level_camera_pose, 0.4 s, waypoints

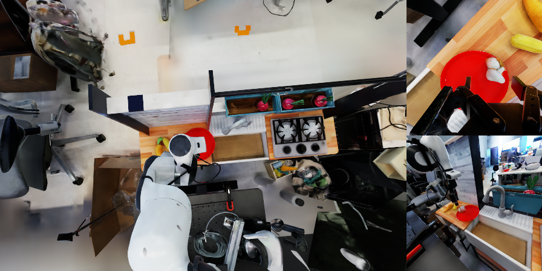R -76 924 19, -1 100 1, -80 -1 60, 70. Camera 1143, 0 100 9, 100 0 0
R481731255499600501420499560070

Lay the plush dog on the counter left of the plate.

R479738261500600500425500566070
